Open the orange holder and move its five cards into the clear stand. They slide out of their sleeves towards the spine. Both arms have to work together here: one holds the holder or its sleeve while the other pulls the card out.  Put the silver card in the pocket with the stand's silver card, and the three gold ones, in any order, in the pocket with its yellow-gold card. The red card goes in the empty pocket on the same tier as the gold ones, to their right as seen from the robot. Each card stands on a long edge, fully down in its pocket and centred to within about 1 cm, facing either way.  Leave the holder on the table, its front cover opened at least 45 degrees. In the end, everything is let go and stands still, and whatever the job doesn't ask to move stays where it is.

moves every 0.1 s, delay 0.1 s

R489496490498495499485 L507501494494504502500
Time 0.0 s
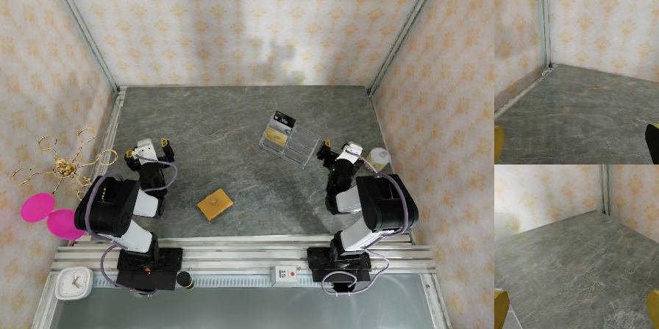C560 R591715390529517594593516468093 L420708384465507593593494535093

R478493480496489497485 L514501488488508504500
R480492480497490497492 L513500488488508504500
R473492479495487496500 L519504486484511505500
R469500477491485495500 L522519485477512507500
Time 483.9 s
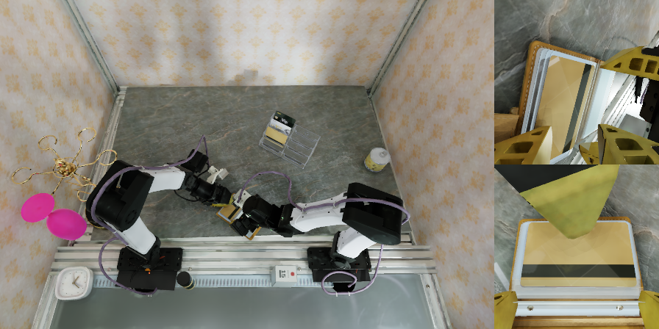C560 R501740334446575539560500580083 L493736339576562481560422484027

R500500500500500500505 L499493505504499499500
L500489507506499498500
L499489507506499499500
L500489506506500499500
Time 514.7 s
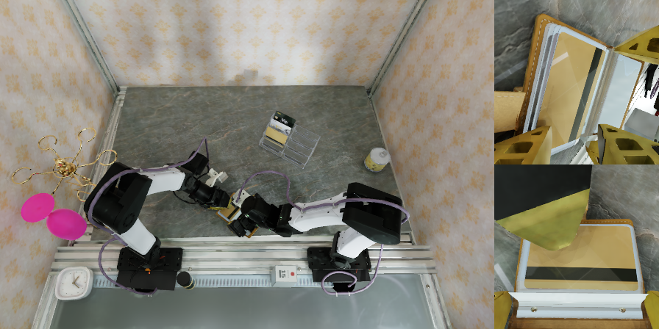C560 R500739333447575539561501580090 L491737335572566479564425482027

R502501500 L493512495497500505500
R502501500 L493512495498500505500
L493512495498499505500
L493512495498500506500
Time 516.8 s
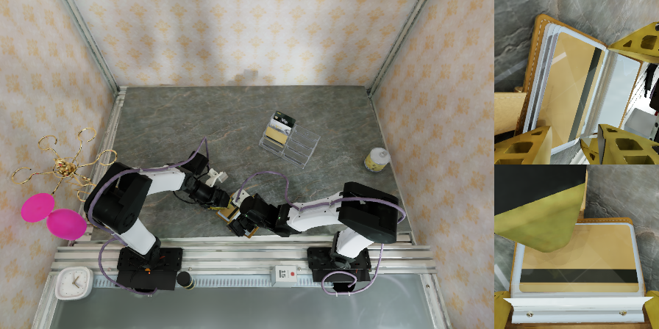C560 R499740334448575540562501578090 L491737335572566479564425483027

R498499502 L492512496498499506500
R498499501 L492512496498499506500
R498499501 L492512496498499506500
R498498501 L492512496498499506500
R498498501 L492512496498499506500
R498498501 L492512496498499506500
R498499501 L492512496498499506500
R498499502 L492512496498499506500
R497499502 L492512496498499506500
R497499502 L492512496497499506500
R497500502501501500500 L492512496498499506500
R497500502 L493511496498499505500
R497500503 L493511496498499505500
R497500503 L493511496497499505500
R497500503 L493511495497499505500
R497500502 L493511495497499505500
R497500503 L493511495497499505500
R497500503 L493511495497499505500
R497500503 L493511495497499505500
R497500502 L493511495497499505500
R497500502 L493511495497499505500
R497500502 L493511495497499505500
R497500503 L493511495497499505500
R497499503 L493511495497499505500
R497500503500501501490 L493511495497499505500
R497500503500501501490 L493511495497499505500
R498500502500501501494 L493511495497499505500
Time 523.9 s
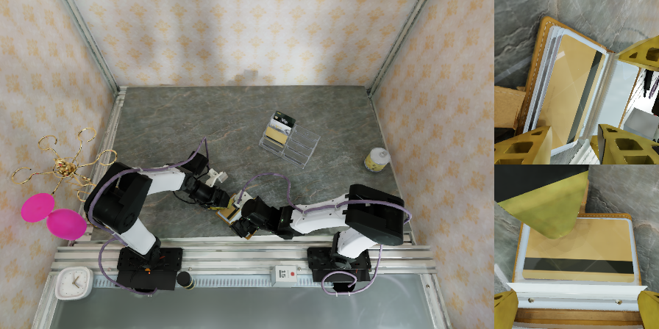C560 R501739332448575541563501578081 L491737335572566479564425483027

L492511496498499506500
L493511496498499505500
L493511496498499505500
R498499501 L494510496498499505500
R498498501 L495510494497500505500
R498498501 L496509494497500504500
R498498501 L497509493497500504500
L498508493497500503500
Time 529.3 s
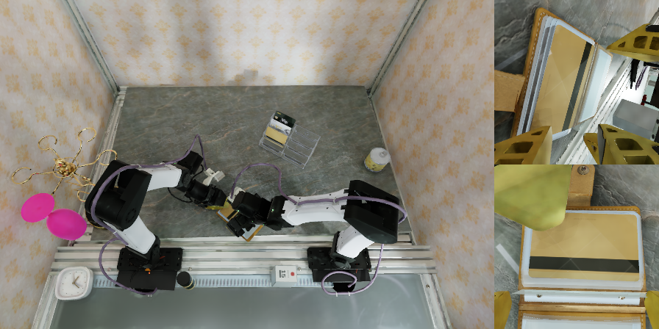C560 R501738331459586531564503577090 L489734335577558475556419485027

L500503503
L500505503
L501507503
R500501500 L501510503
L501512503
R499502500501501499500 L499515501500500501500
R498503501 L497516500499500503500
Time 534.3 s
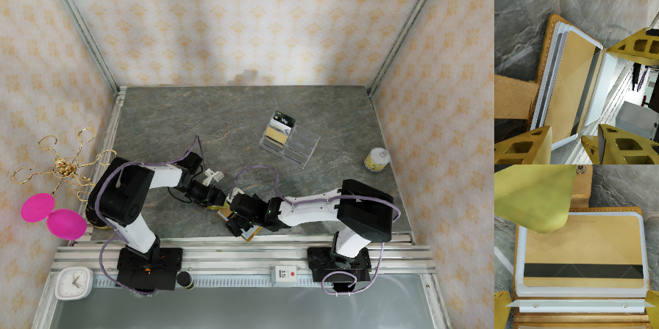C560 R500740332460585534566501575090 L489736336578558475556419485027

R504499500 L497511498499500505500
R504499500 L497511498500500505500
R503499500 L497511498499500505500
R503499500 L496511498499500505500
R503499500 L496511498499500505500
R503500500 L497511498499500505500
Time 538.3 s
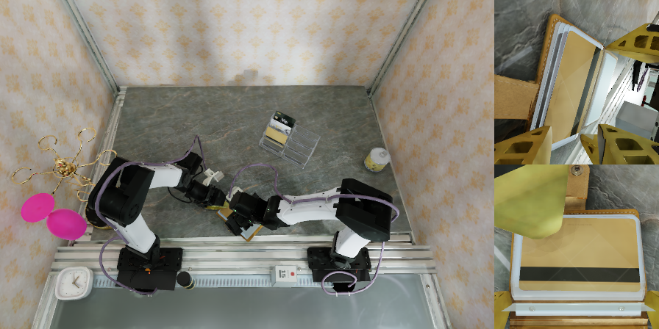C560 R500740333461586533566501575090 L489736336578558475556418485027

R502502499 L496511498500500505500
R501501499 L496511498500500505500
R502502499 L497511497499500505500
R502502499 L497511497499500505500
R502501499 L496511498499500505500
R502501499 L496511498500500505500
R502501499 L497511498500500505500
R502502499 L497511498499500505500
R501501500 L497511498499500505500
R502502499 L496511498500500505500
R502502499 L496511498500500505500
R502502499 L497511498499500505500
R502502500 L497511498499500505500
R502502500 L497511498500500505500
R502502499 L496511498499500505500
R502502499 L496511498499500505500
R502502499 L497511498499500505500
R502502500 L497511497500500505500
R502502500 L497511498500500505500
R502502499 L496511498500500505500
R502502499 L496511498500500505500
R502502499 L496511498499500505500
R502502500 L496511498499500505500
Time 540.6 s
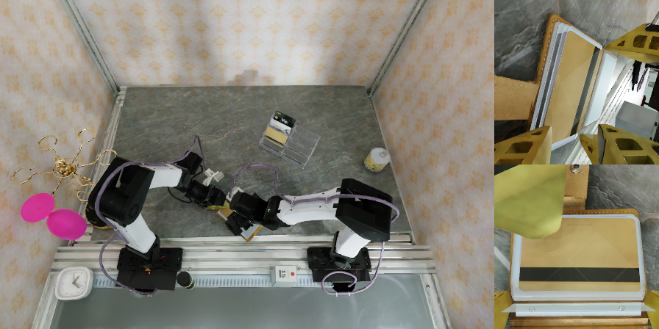C560 R500741333461586533566501575090 L489736336578558475556418485027

R502501500 L496511497499500505500
R501501499 L496511498500500505500
L496511497500500505500
R501501500500499499490 L496511497499500505500
R502501500500500499490 L496511498500500505500
R501501499500500499494 L496511497500500505500
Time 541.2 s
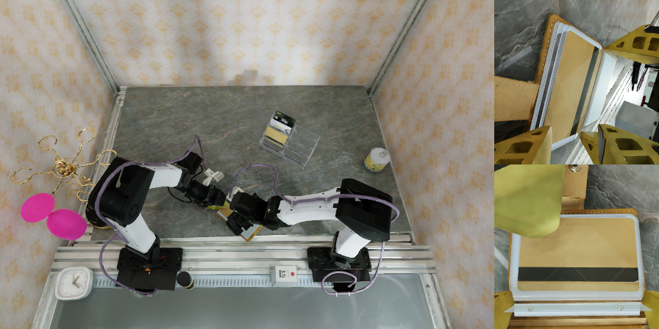C560 R500741333461586534566501575086 L489736336578558475556418485027

L497511497499500505500
L497510498499500504500
L496510498499500504500
R501501500500500499506 L496510498499500504500
L497510498499500505500
L497511497500500505500
L497511498500500505500
L496510498499500504500
L496510498499500504500
L496510498499500504500
L497510497499500505500
L497511497500500505500
L496511498500500505500
L496510498499500504500
L496510498499500504500
L497510498499500504500
L497510497500500505500
L496511497500500505500
L496510498499500505500
L496510498499500504500
R501499499 L496510498499500504500
R502498497 L497510498500500504500
R503498496 L497510497500500505500
R504497495 L497510497500500505500
R505496494 L496510498499500505500
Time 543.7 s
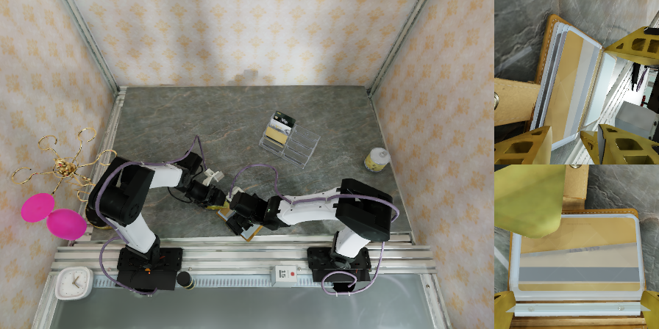C560 R500741333461586534566500575084 L489736336578558475556418485027

R506495492 L496510498499500505500
R505495493 L496510498499500505500
R505495493 L496510498499500505500
R505495493 L496510498499500505500
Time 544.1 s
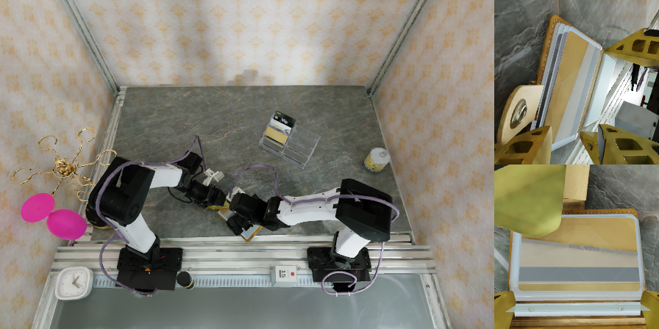C560 R500741333462586534567500574084 L489736336578557475555418485027

R505495493 L496510498500500505500
R505495493 L496510498500500505500
R505495493 L495510498500500505500
R505496494 L495510498499500505500
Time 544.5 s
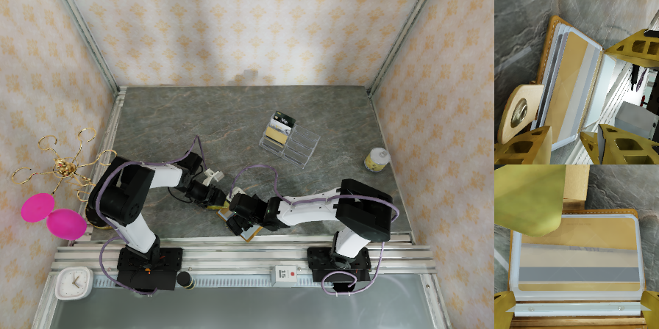C560 R500741333462586535568500573084 L489736336578557475555418485027

R504496495 L495510498499500505500
R501497498 L495509498500500505500
R499497500 L495509499500500505500
R497497502 L495509499500500505500
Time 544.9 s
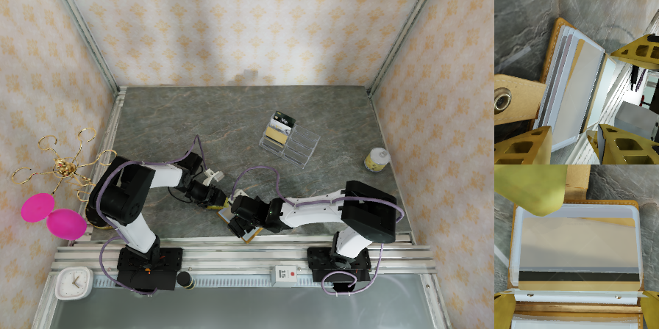C560 R502740331463587534567500574084 L489736336578557475555418485027

R496498503 L495509499500500505500
R496498503 L496509499500500505500
R496498503 L496509499500500505500
R496498503 L495509499500500505500
R497498502 L495509499500500505500
R497498502 L495509499500500505500
R497498502 L496509499500500505500
R497498502501499502514 L496509499500500505500
R497498502501499502507 L495509499500500505500
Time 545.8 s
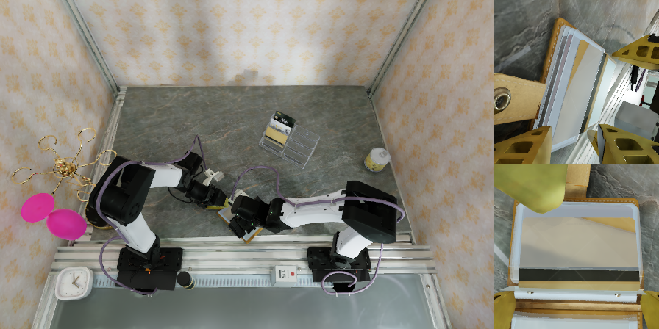C560 R503740331463587533567500574085 L489736336578557475555418485027

R497498501 L495509499500500505500
R494496501500500503500 L495509499500500505500
R494496501500500503500 L496509499500500505500
R494496502500501503500 L496509499500500505500
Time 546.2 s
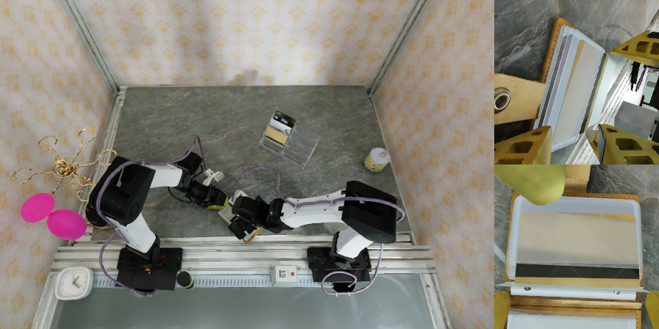C560 R503741330464587533566499575091 L489736336578557475555418485027

R494496501501500504500 L495509499500500505500
R494496501502500505500 L495509499500500505500
R495497502504501506500 L495509499500500505500
R498498502505501507500 L496509499500500505500
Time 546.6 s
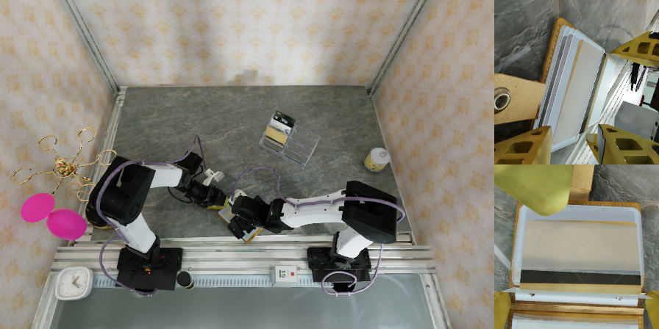C560 R502740331461586534566500575091 L489736336578557475555418485027

R498497504508502509500 L496509499500500505500
R496495505511503511500 L495509499500500505500
R494493505510502509500 L495509499500500505500
R493492505507502507500 L495509499500500505500
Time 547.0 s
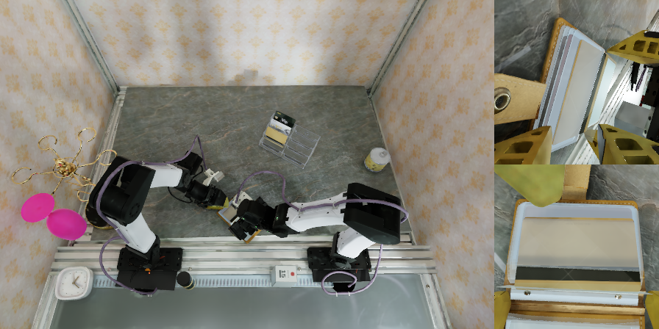C560 R503741331456581538566500575091 L489736336578557475555418485027

R494492506505502505500 L496509499500500505500
R494492506504502505500 L496509499500500505500
R494492505504502504500 L495509499500500505500
R494492505504502504500 L495509499500500505500
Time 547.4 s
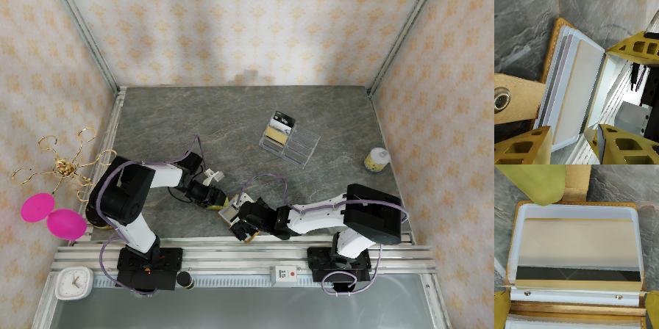C560 R503741331454579540566500575091 L489736336578557475555418485027

R495493504503502503500 L495509499500500505500
R499497502 L496509499500500505500
L496509499500500505500
R501501499 L495509499500500505500
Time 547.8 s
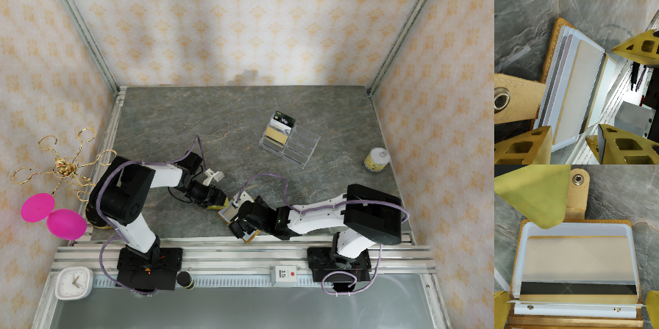C560 R501739332452576544567500574091 L489736336578557475555418485027

R501501499 L495509499500499505500
R501502498 L495509499500500505500
R501502499 L495509498500500505500
R501502499 L495509498500500505500
R502502499 L495509498500500505500
R502501499 L495509498500500505500
R501502499 L495509498500499505500
L495509498500500505500
L495509498500500505500
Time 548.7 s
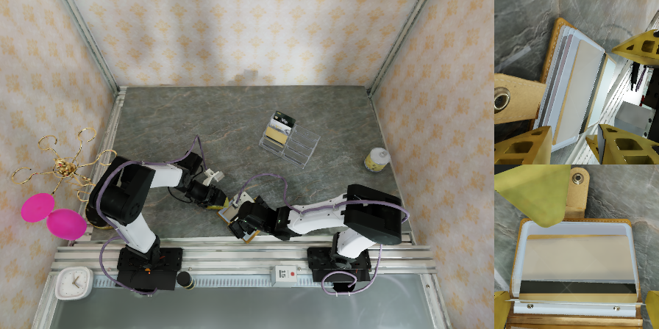C560 R501739332452576543567500574091 L489736336578557475555418485027

L495509498500500505500
L495509498500500505500
L495509498500500505500
L495509498500500505500
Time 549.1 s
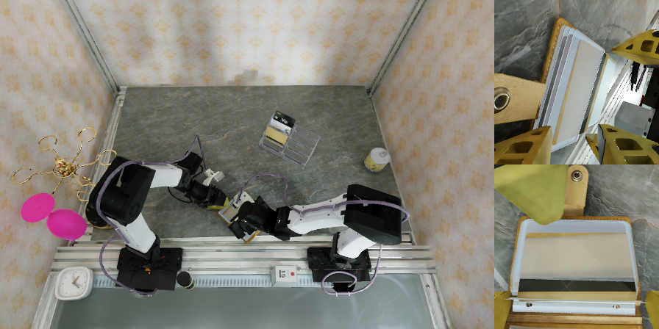C560 R501739332453577543567500574091 L489736336578557475555418485027

R499499500500500500487 L495509498500500505500
R498499499500500500487 L495509498500500505500
R499499500500500500493 L495509498500500505500
R499499501501500500495 L495509498500500505500
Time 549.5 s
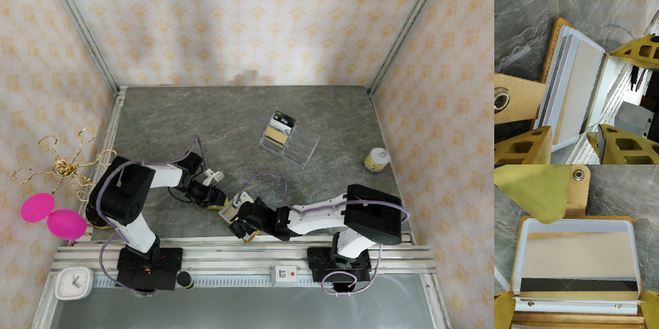C560 R501739332453577543567500574084 L489736336578557475555418485027

R499499501501500500495 L495509498500500505500
R499500501501500500495 L495509498500500505500
R499500501501500500505 L495509498500500505500
L495509498500500505500
L495509498500500505500
L495509498500500505500
L495509498500500505500
L495509498500500505500
L495509498500500505500
L495509498500500505500
L495509498500500505500
R501499499 L495509498500500505500
R502498496501501501500 L495509498500500505500
R504498495 L495509498500500505500
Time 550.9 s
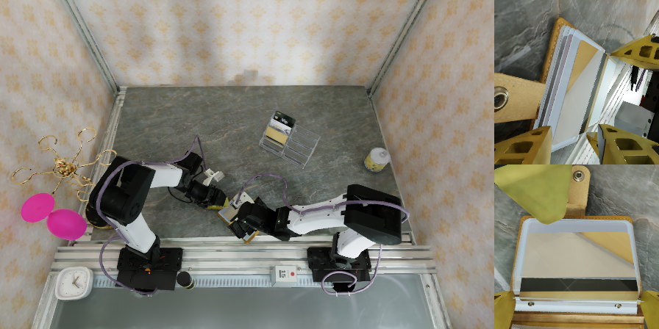C560 R501739332453577543567499574084 L489736336578557475555418485027

R506498493502501501500 L495509498500500505500
R507499492 L495509498500500505500
R509499491 L495509498500500505500
R510499490500501502500 L495510499500499505500
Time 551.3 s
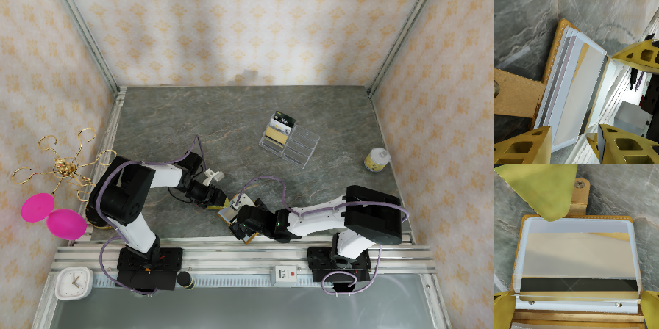C560 R501739331454576546568497573084 L489736336578557475555418485027

R512499489 L495510499500499505500
R512499490 L495510499500499505500
R513499490500501503500 L495510499500500506500
R511499493 L495510499500500506500
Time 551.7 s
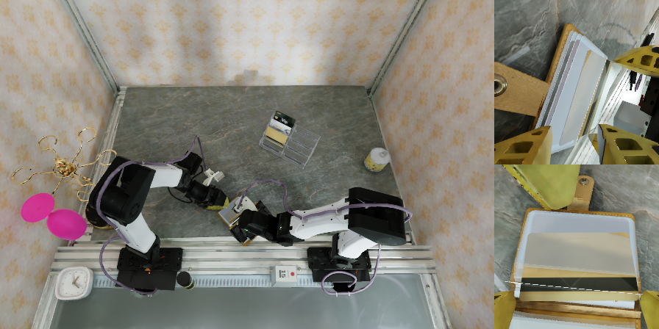C560 R503739328453575547568497573084 L489736336579556475555418486027

R510500495 L495510499500499506500
R508500498 L495509499500499506500
R507500498 L495509499500500506500
R507499498 L495509499500500506500
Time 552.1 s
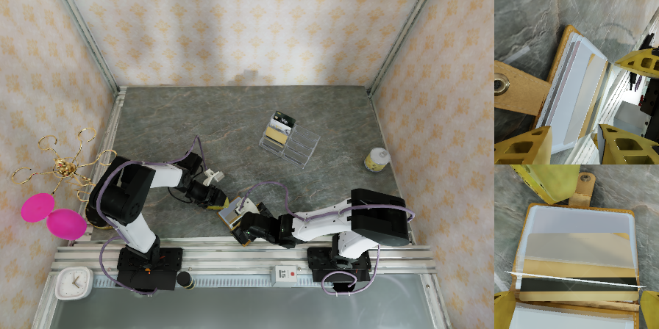C560 R503739328453575547568498573084 L489736336579556475555417486027

R508500498 L495509499500500506500
R506499499 L495509500501500505500
R504500500 L495509500501500505500
R502500502 L495509499501500505500
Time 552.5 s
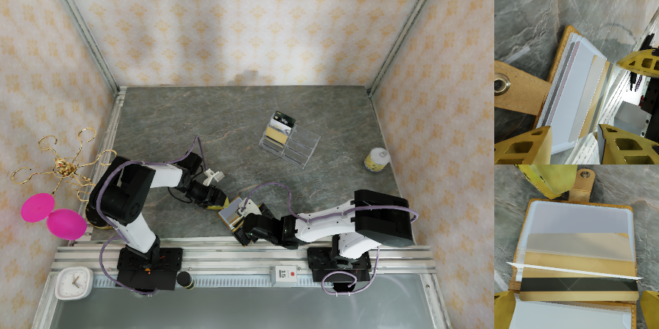C560 R505739327452574546568499573084 L489736336579557475555418486027

R502500502 L495509499500500505500
R502500502 L495509499500500505500
R502500502 L495509499500500505500
R502500502 L495509499501500505500
R502500501 L495509499501500505500
L495509499500500505500
L495509499500500506500
L495509498500500506500
L495509499501500505500
L495509500501500505500
L495509499501500505500
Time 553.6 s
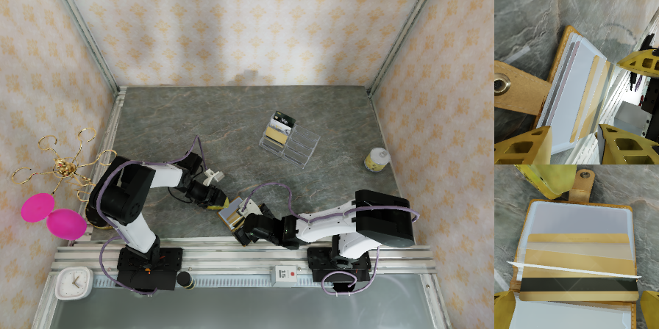C560 R505738327451574546568500573084 L489736336579557475555418486027

L495509499500500505500
R500501501500503499500 L495509499500500506500
R499501500500506499500 L495509499500500506500
R498500500501507500500 L495509499500500505500
R497500500501508499500 L495509499501500505500
R497501500501507499500 L495509499501500505500
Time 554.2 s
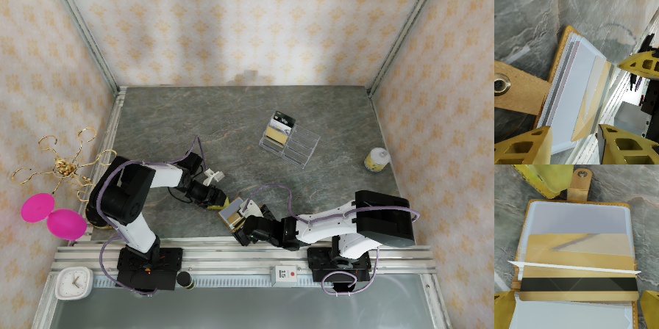C560 R505738326452574548571500571084 L490736336579557475555418485027

R496501500501506499500 L495509499500500505500
R497501499501504500500 L495509499500500506500
R498501499501503499500 L495509499500500506500
R500501497 L495509499501500505500
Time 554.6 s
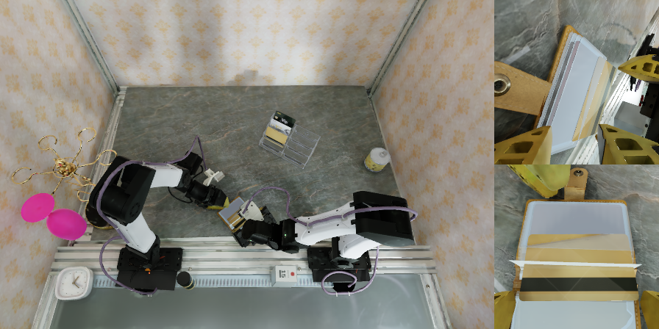C560 R505738325454573550574500568084 L490736336579557475555418485027

R501501496 L495509499500500505500
R501501497 L495509499500500505500
R500501498 L495509499500500505500
R500501498 L495509499500500505500
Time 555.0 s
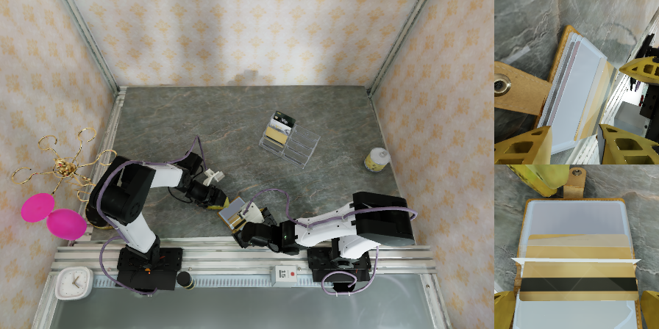C560 R506738325454572552575499567084 L490736336579556475555418485027

L495509499501500505500
L495509499500500505500
L495509499500500505500
L495509499500500506500
L495509498501500505500
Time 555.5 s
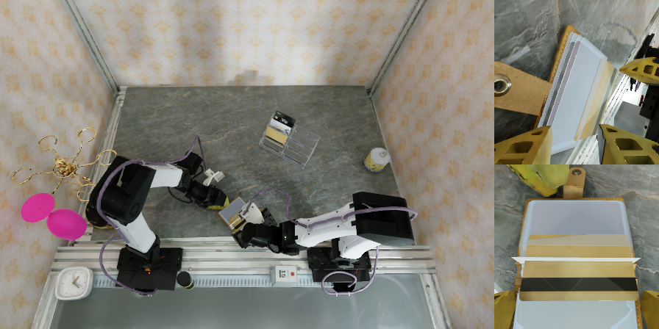C560 R506738324455572552575499566084 L490736336579556475555418485027

L495509499501500505500
L495509499500500505500
L495509499500500506500
L495509498500500506500
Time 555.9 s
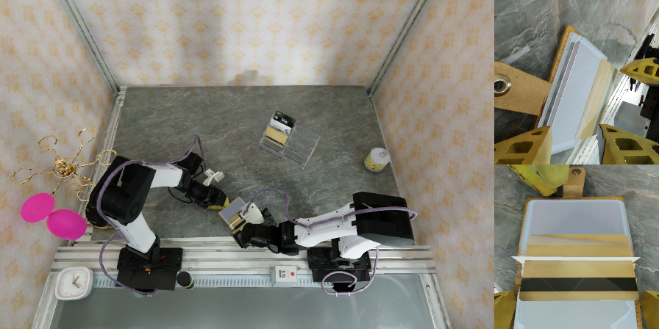C560 R506738324455573552575499566084 L490736336579556475555418485027

L495509499500500505500
L497503501502499503500
L498499503503499501500
L499496504503499499500
L497495504503502501500
L497493504504506503500
R500501500500500501500 L494493505505511506500
